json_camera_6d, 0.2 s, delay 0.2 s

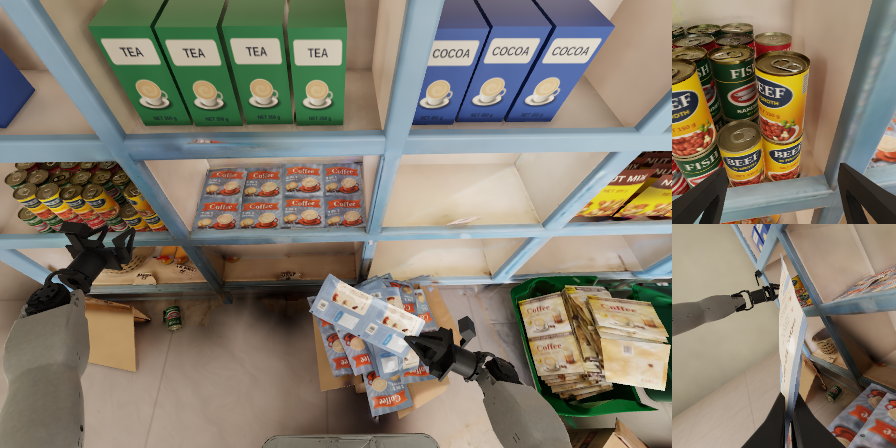R 167 256 747, -91 -41 4, 23 -42 88, 4. L -531 18 808, 12 -67 73, 99 11 -6, 68. Base. Camera 833, 2 -56 -83
{"right": {"position": [0.167, 0.256, 0.747], "rotation": [0.338, -0.813, -0.474, 0.228, -0.418, 0.879], "gripper": 0.004}, "left": {"position": [-0.531, 0.018, 0.808], "rotation": [0.039, -0.734, -0.678, 0.993, 0.106, -0.058], "gripper": 0.068}, "base": [0.000, 0.000, 0.000]}

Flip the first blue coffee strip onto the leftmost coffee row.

{"right": {"position": [0.147, 0.206, 0.725], "rotation": [0.116, -0.690, -0.714, 0.101, -0.707, 0.700], "gripper": 0.000}, "left": {"position": [-0.530, 0.018, 0.808], "rotation": [0.039, -0.734, -0.678, 0.993, 0.106, -0.058], "gripper": 0.070}, "base": [0.000, 0.000, 0.000]}
